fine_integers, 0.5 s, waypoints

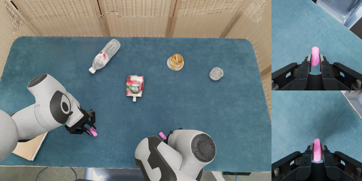R 324 -146 65, 13 15 -98, -76 65 0, 14. L 327 196 65, -30 -36 -88, -77 64 0, 16. Camera 242 -35 859, 35 6 -94, 12 -99 -2
32361,-14585,6540,-12424,26894,1184,1440,32722,19632,6457,11373,-24334,2771,1572

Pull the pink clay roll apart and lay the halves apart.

40673,-22848,6194,-12482,26897,1249,2,35147,27261,6028,11317,-24337,2751,0
